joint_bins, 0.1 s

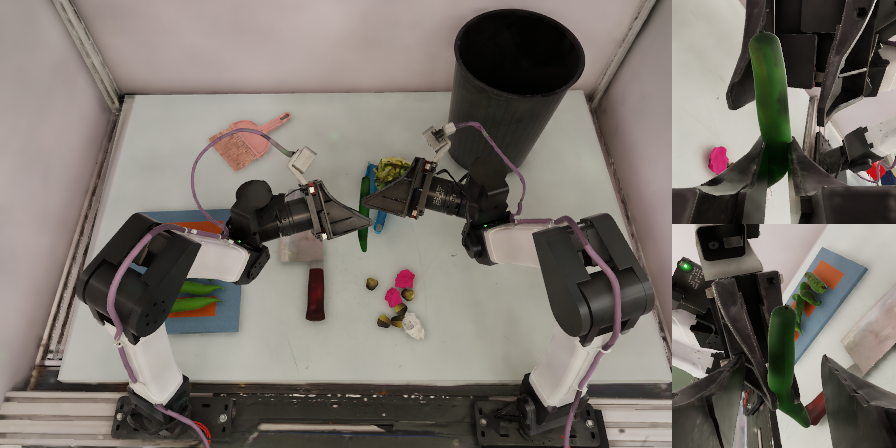R joints 18 102 44 57 -54 56, 336 -34 191, 31 95 -1, 53 -18 -83, 54. L joints -29 104 40 62 43 -50, 307 -17 171, 32 -95 -1, -59 -20 78, 11. Camera -174 6 968, 51 3 -86, 2 -100 -2

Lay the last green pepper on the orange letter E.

127 119 129 106 131 118 169 134 120 130 105 137 144 1
